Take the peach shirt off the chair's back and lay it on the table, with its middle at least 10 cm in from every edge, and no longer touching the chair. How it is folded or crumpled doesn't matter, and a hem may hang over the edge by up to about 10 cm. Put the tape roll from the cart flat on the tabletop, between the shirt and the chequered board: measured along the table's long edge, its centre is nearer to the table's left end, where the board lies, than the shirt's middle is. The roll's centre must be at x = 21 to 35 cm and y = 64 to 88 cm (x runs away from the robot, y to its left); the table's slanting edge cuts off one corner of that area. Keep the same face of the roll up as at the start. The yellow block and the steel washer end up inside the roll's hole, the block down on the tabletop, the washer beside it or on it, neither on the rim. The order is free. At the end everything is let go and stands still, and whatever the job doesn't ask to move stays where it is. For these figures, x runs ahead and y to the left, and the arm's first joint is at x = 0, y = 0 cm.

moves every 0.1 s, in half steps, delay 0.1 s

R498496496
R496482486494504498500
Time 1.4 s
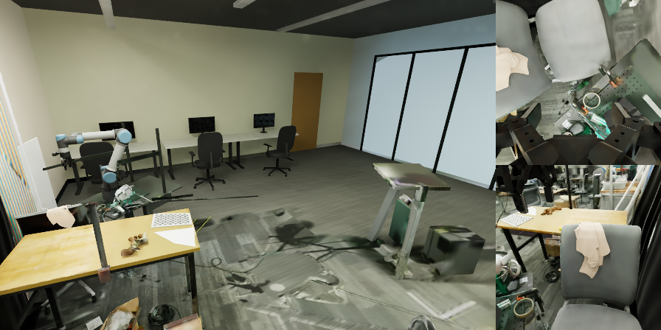C520 R099698771500600499476500597085

R491462471488506495500
R485436453480512493500
R479406432471516491500
R471376414462522486500
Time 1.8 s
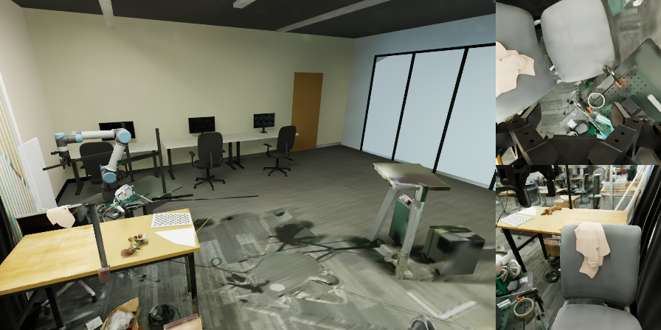C520 R098694767501600495479505598085

R466344398453526484500
R460312384446528480500
R456280376439530479500
R464322404452524482500
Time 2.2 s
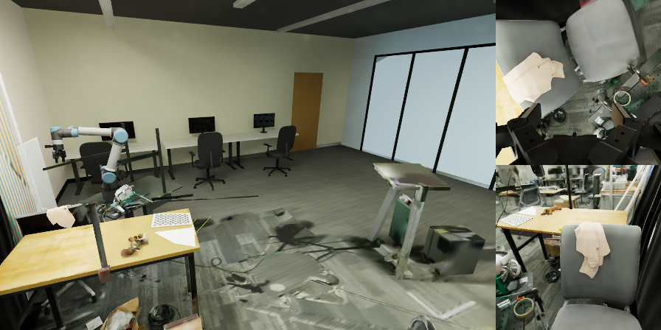C520 R095677756505597477489524597085

R461300401447524481500
R460274400442526479500
R458232393433526474500
R466280416444522479500
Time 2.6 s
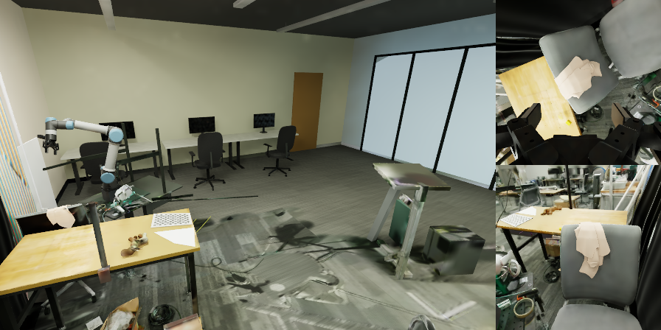C520 R090652743509589454502546589085

R468254417440520478500
R470230424434520475500
R477282444449516480500
R479250445441514476500
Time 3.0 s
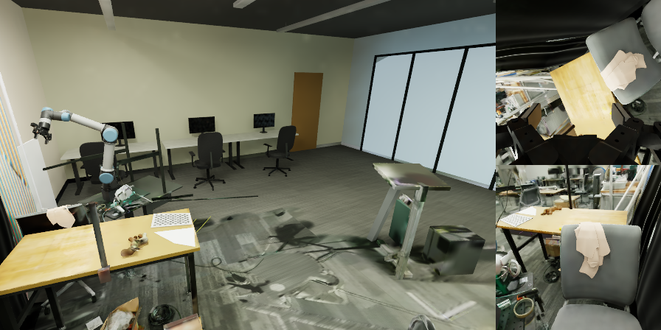C520 R086622732511573432514566574085

R484224454436514474500
R489278467447510479500
R494248474440508478500
R502230486436506477500
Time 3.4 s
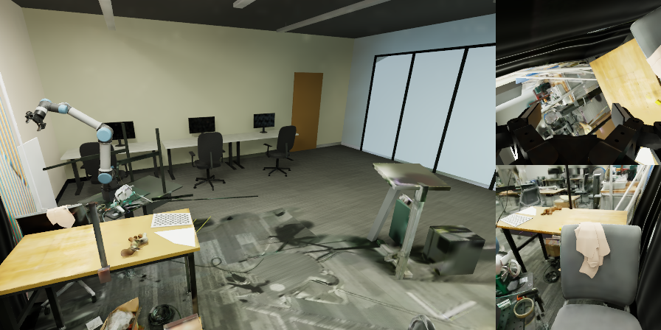C520 R084592726513553416525580554085

R502284491447504481500
R510262503443502480500
R521252515439498479500
R532234530434496478500
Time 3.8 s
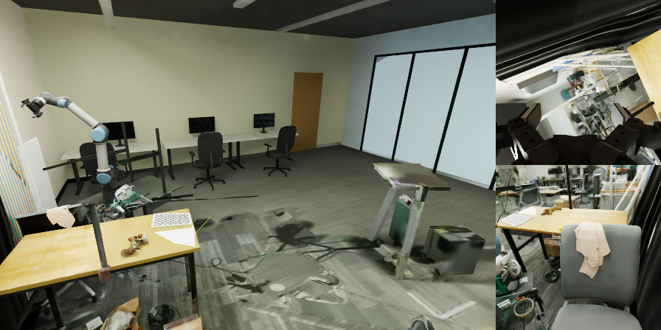C520 R084563725514530406532589533085

R528290526446496483500
R537292537446492483500
R545300546448490484500
R556298558445488484500
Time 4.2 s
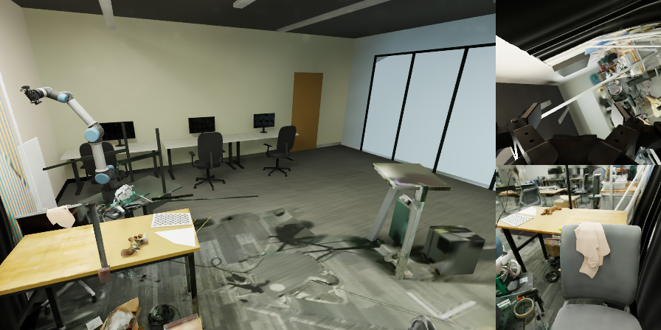C520 R088534728518505402539591512085

R563304567445484484500
R568322571446484486500
R566346570452482488500
R562372566458484491500
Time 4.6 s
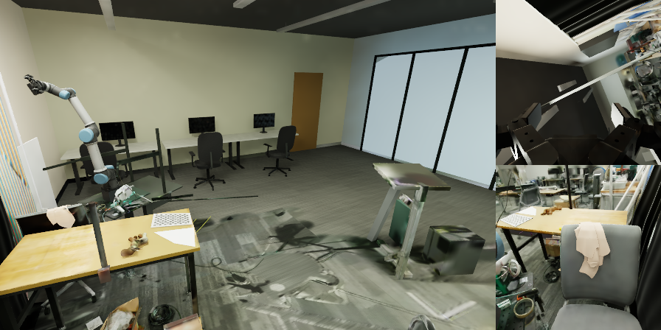C520 R096511735523482404544590494085

R554398560464484493500
R544422550473488495500
R530446536480490496500
R516466524487494497500
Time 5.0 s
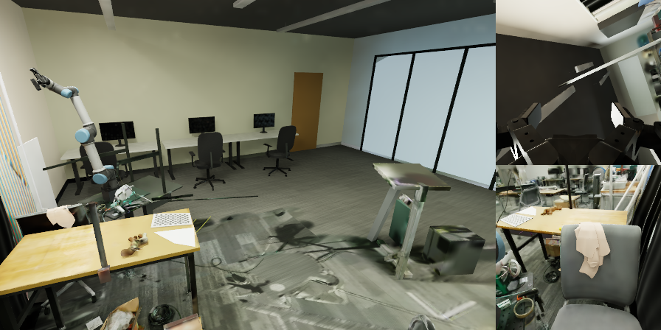C520 R103497742528467410547587483085

R507482514494496498500
R499492507
R497496503
R496498502
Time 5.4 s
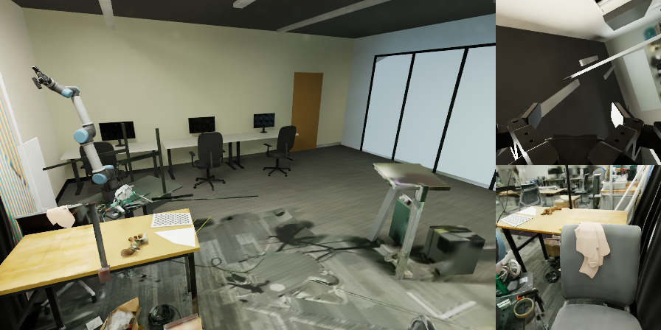C520 R105494744530463412548586481085

R494500500
R494500500
hold
hold
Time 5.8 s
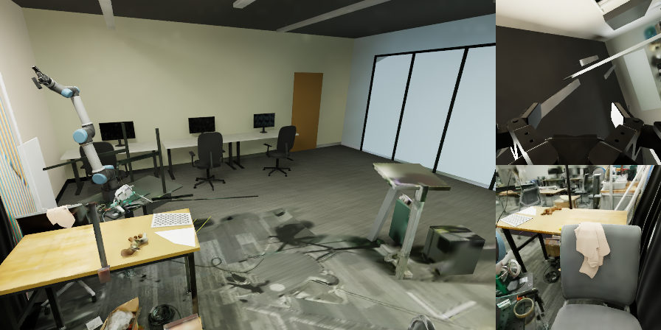C520 R105494744530463412548585481085

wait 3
R506498502499504504500
R518490516497510519500
R538484530493520539500
R566480543492530564500
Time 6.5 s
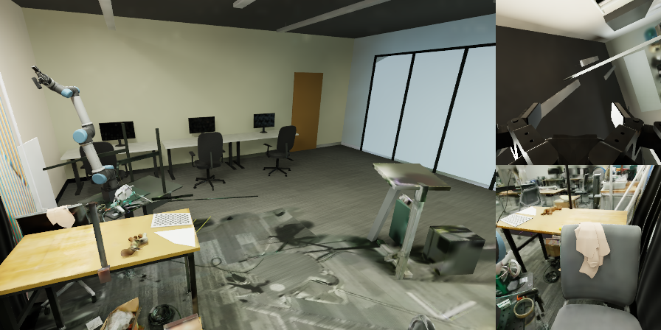C520 R105494745529463412546586480085

R599484548496542591500
R624504540499552615500
R643536517509558637500
R649582483520564652500
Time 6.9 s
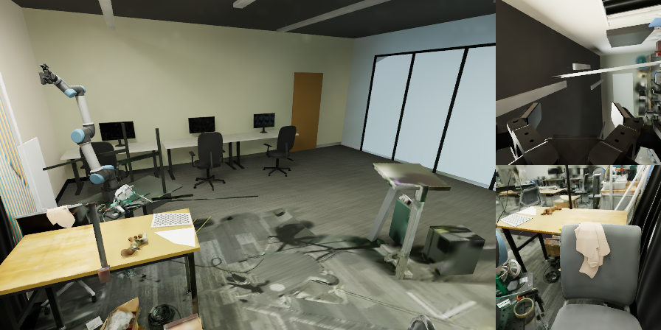C520 R115491751526470408512595472085

R636636445537566663500
R606694409553568666500
R562744385568566663500
R529706404558552623500
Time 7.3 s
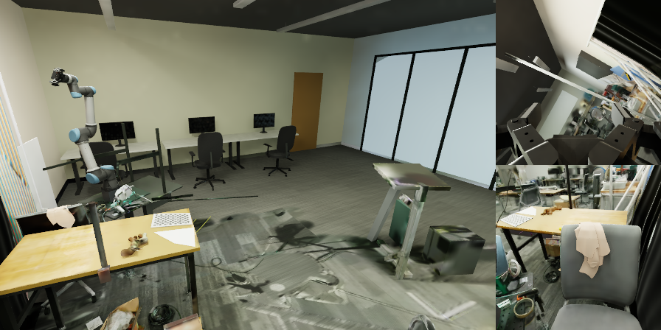C520 R132504747511495401445583490085

R484736399570550615500
R442758408579548604500
R442708429564538579500
R414728440573538575500
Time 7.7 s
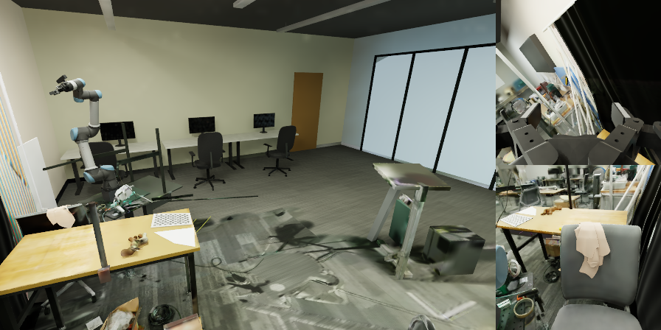C520 R133531735484522404413543524085

R395730457576538568500
R382730472577536563500
R402678485560528546500
R410654497553524537500
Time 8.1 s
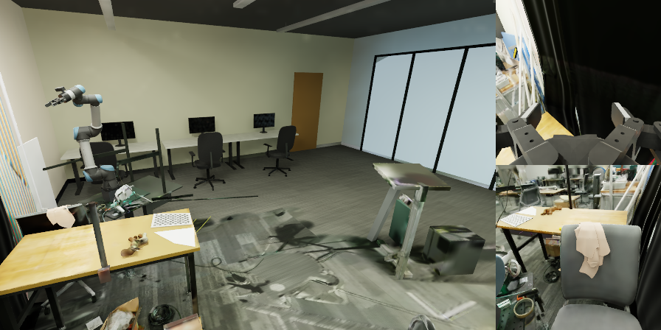C520 R122558728461541418411506545085

R431612504539518525500
R454576505527512518500
R471548504518508510500
R485526503510504506500
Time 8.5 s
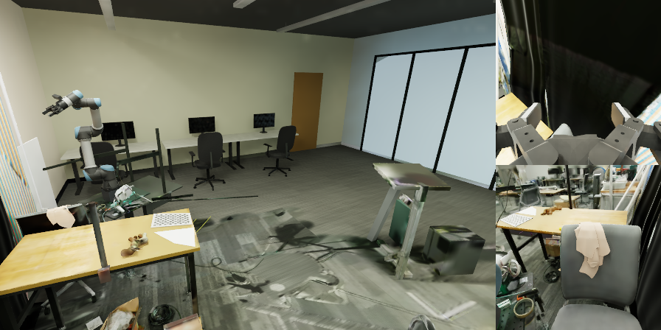C520 R113573728449549429416486552085

R493514502506502502500
R497508500
R500506500
R501504498
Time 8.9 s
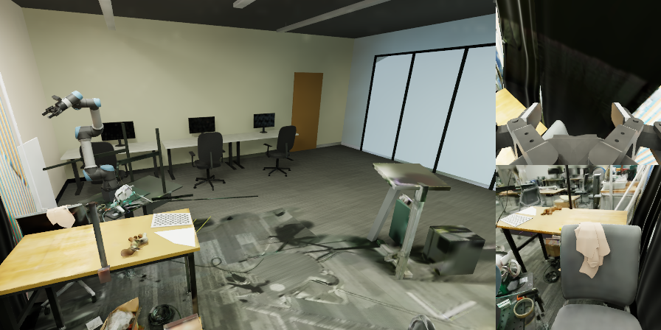C520 R111575729447550432417483553085

hold
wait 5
R508506491501498498500
R527526468507496498500
R557560433516494493500
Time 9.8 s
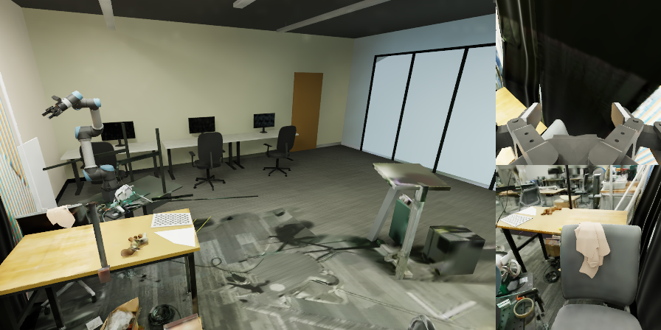C520 R112576728447550432417483552085

R595604392528490489500
R632656352540488484500
R612634375534490485500
R636674353542490481500
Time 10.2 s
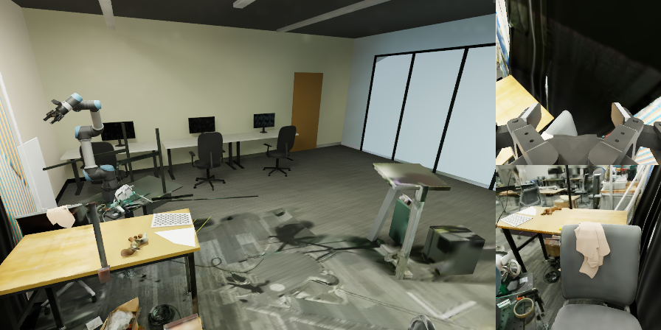C520 R122587717451559436414481548085

R656718336552490476500
R628684365542492478500
R650736349553492472500
R610680389539494478500
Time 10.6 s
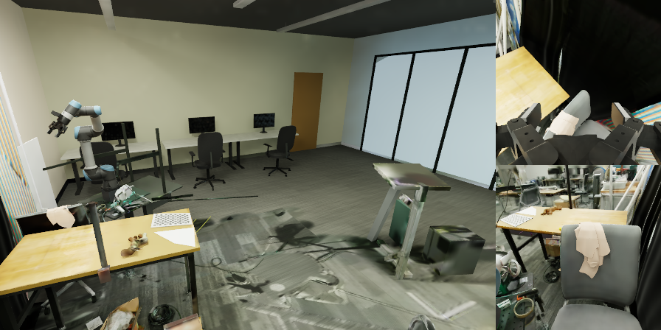C520 R139610699459574447411480540085

R635736373550496472500
R602682405539498478500
R628748391553500472500
R597694417541500477500
